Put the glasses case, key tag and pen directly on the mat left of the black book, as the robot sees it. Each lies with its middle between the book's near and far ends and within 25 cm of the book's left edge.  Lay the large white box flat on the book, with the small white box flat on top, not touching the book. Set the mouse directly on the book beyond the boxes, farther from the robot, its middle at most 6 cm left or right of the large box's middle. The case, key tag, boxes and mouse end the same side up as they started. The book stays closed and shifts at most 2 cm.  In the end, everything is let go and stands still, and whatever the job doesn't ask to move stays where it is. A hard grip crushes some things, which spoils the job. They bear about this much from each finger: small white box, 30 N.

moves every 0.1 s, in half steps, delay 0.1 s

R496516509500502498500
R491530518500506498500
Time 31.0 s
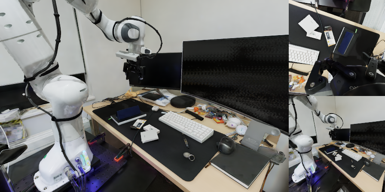C520 R479555464484598506418483555088e418452371

R485558536497512495500
R478582550494520493500
R469610568492530489500
R465628579491540487500
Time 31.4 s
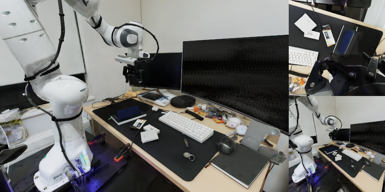C520 R476563470487599506422486561088e420452376

R464642583489544486500
R466648581489546484500
R469642566489542484500
R472632553491536487500
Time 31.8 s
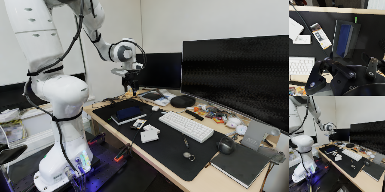C520 R470584480495600502437495577088e426454390

R480606522494526491500
R486584501497518495500
R496560493499510496500
R498544490501506496500
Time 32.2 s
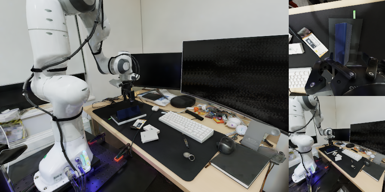C520 R466600482498600500446499584088e431457401

R501524494
R504512497
R504502499
R504500499
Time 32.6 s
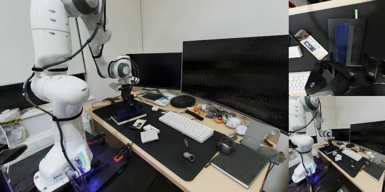C520 R466603482499600500446499584088e432458403

R504498499
R504500499
hold
hold
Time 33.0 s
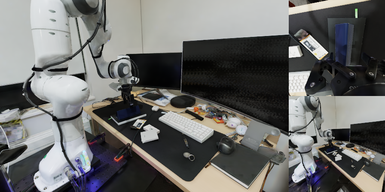C520 R466603482500600500447500585088e433458403

hold
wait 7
R500514498
R499532496
R497554495
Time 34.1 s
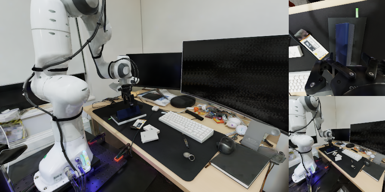C520 R466604481500600501447500585088e433458405

R497572496
R496572499
R496566501
R496554503
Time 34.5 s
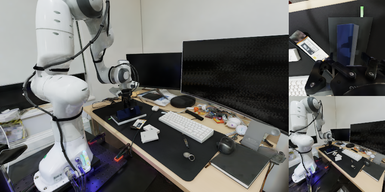C520 R466612480500600501446500584088e436460408

R499542504
R499526506
R502516508
R502508510
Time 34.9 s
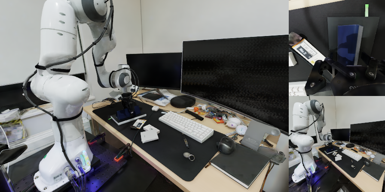C520 R466617479500600500446500584088e438462412

R502506510
R502506510
R502506510
R502506510
R502506508
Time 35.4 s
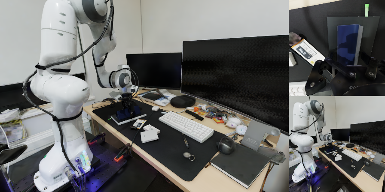C520 R466617480500600501447500585088e438463412

R501504506
hold
hold
hold
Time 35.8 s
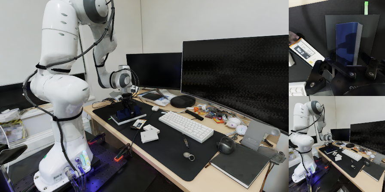C520 R466618481500600500447500585088e438463413

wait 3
R499498496
hold
hold
R499498496
R499498496
R499498496
hold
R499498496
R499498496
R499498496
R499498496498500500464
R499498496498500500464
R500498498498500500467
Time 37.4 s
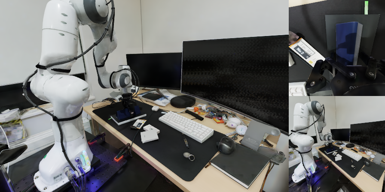C520 R466618481500600500447500585072e438463413

R500496500500500500477
R500496500500500500484
R500496500500500500484
R500496500500500500484
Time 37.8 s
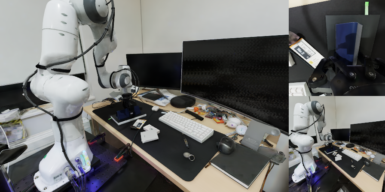C520 R466618480500600500447500585069e438463413

hold
hold
hold
hold
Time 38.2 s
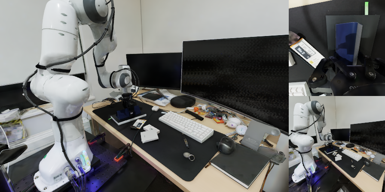C520 R466617480500600500447500585069e438463413

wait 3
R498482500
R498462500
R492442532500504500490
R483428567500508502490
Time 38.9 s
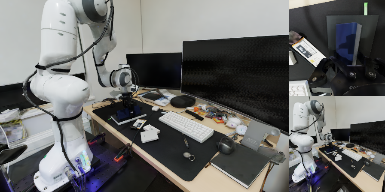C520 R466613481501600499447501585055e436462411

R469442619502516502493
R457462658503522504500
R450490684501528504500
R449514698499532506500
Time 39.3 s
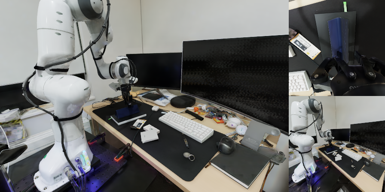C520 R463602497502600501454500589052e434462413

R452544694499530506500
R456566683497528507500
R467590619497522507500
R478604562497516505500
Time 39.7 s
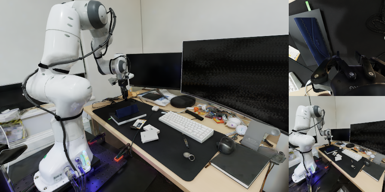C520 R454605521501600501467500594052e434470425

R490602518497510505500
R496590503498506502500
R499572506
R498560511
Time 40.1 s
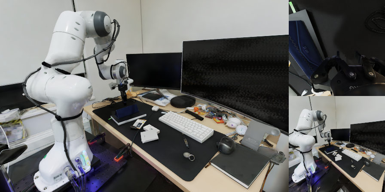C520 R454614520500600498470502595052e435475431

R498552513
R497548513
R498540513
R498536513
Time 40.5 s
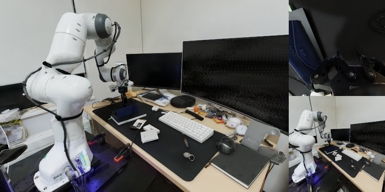C520 R453618520500600498470502595052e436477433

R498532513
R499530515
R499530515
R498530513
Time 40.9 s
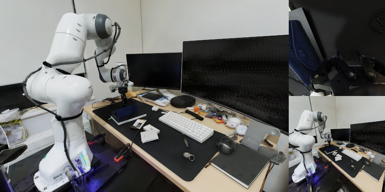C520 R453618520500600498470502595052e436477433

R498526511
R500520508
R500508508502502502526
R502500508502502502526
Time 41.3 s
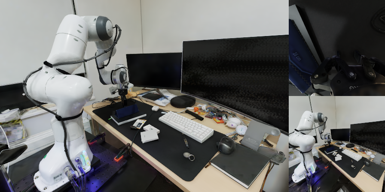C520 R453622521500600500470501595059e436479435

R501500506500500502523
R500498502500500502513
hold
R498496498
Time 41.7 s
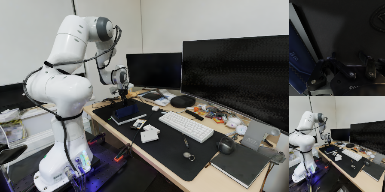C520 R454622522500600500471500596078e436479435

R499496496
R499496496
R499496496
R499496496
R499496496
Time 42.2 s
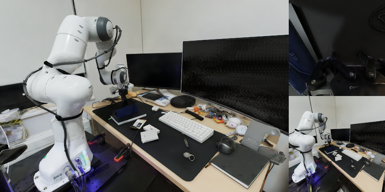C520 R453622522500600500471500596078e436479435

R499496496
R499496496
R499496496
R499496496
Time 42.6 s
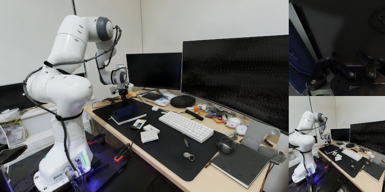C520 R454622522500600500470500595078e436479435

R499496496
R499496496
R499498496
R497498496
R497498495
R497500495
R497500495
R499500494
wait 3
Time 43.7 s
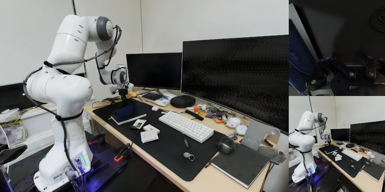C520 R453622521499600500470500595078e436479434

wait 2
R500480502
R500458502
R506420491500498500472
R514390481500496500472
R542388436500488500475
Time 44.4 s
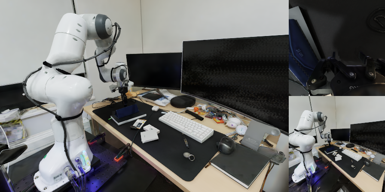C520 R455611520499600499469500595059e436473428

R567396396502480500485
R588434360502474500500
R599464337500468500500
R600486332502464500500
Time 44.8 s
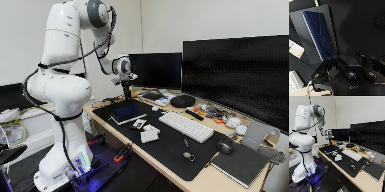C520 R468601501499600498456501590050e436464415

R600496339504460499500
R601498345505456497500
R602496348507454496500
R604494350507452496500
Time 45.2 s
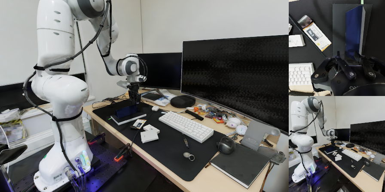C520 R484602476498600496437501578050e437459404

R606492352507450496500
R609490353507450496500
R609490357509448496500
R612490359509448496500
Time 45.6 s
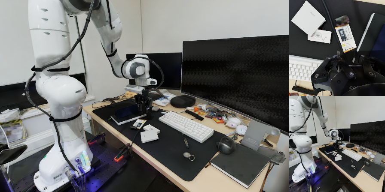C520 R497602455497600497422500562050e438457396

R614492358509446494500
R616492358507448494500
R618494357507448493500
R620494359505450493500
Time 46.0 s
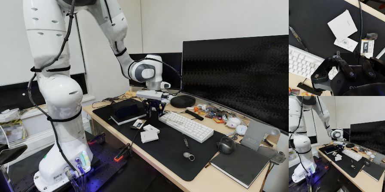C520 R512601431496600498408497539050e439456389

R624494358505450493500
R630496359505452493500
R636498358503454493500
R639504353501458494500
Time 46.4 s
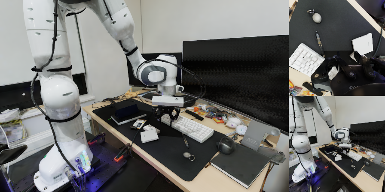C520 R528600406498600501401498512050e444456385

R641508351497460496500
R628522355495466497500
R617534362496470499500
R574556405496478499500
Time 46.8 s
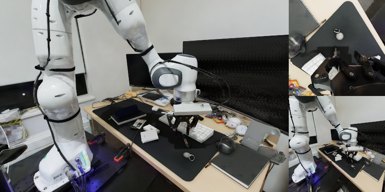C520 R542601384499600501400499496050e451459383

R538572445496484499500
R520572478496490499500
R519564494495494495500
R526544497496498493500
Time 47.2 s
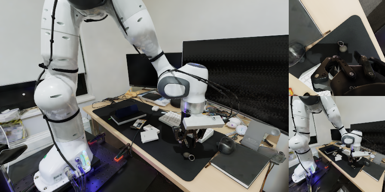C520 R541610380496600501401496491050e458462384

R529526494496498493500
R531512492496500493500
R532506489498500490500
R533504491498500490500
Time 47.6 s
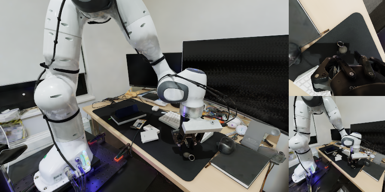C520 R540612380496600501401496490050e460464385

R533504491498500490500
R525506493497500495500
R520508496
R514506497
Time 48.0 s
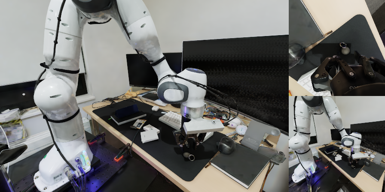C520 R544612379499600500400499490050e461464385

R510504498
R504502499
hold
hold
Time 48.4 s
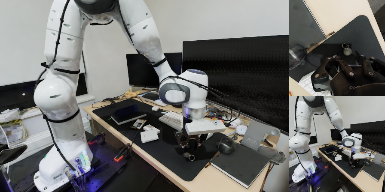C520 R545613379499600500400499490050e462465386

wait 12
R489508506
R482518510500498500500
R480530510
R482538510500496498500
R489540504
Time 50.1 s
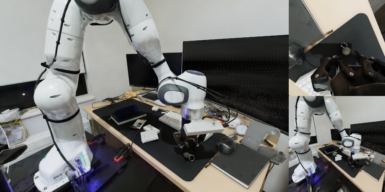C520 R542615381499600499401499489050e462465386

R494540501
R497536496
R501532496
R501524494
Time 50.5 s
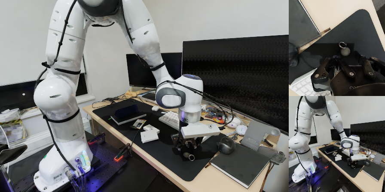C520 R541619381499600499401499489050e464466387

R503518495
R503512495
R504510497
R504510497
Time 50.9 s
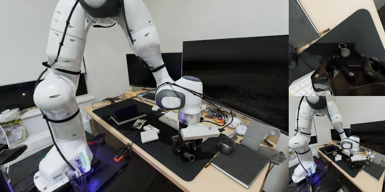C520 R541619381499600499401499489050e465467387

R504510497
R504510497
R502508498
R500504498
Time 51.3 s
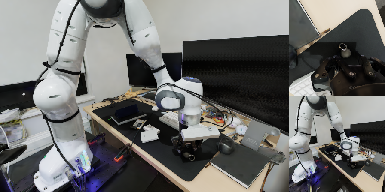C520 R541620381500600499401500488050e465467387

R500502500
hold
hold
hold
R500498500500500500470
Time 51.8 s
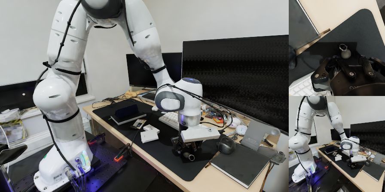C520 R541621381500600499401500488048e466468387

R500498500500500500470
R500498500500500500473
R500496500500500500483
R498494500500500500486
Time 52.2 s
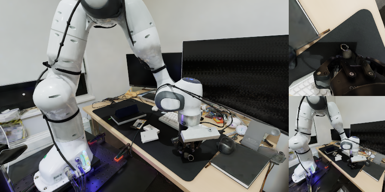C520 R541620381500600500401500488034e465467387

R500494500500500500486
R498494500500500500486
R498494500
R498494500
R498494500
R498494500
R498494500
R498494500
R498496500
R496498501
R496500499
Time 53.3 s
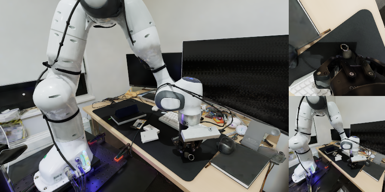C520 R541620381500600500401500488034e465467387

R496500499
R496500499
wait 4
R498480500
R498458500
R493420507500504502490
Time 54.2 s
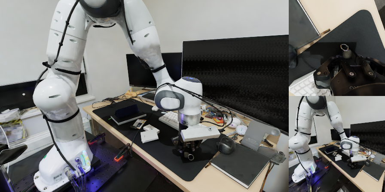C520 R541619380500600499401500487034e463466386

R487388515500508500490
R461372549502512500490
R433368579502516500490
R401402614502520500490
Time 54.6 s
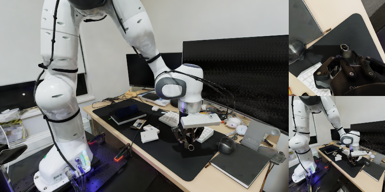C520 R537601386499600499400499492034e449459383

R381436635502524500490
R370470643502526500490
R367488646502528500490
R372496645500528498490
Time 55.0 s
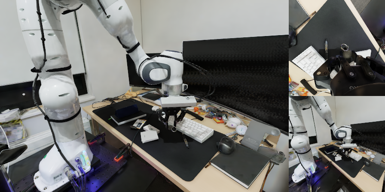C520 R521595405498600499400498503034e436454380

R378496643499530496490
R385496644501532496490
R389496643503534493490
R391496645503534493490
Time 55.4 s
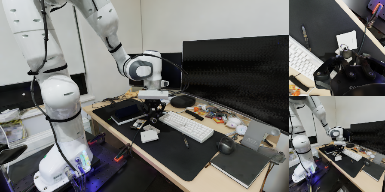C520 R502595427497600498401498517034e428453380

R391496647503536495490
R390496651503536495490
R389498654505538497490
R389498657505538497490
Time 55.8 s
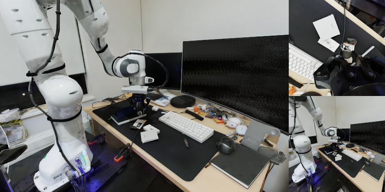C520 R484595447499600497405500532034e423452383

R390500661506538499490
R391502667506538501490
R388508672505538503490
R387512674503536505490
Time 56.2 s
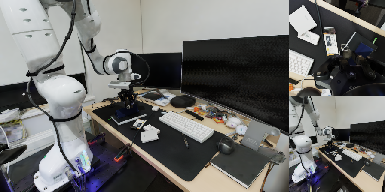C520 R464593470502600500413502550034e422453389

R385514675501536506490
R382516673499534506490
R382518673499532506490
R380518674497532507490
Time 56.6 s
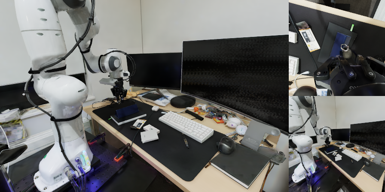C520 R449592489502600501421501561034e425455398

R379520674497530507490
R377528674497528507490
R372536673497526507490
R391574635495524507490
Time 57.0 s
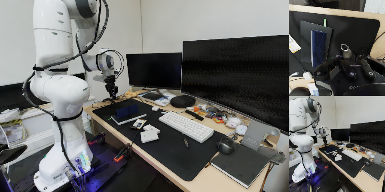C520 R431592510502600502430500571034e428460411

R410608598495522507490
R447626550495518505490
R474628522497514505490
R488608513501510504490
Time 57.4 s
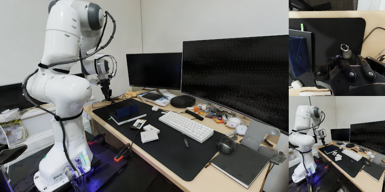C520 R421607518501600499436502577034e430468425

R492588510501506504490
R490566510503504504490
R486554511
R484544511
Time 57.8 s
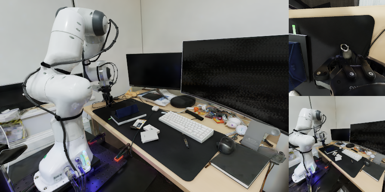C520 R422615517501600498437502577034e431472429

R484540511
R486534511
R486528511
R486524511
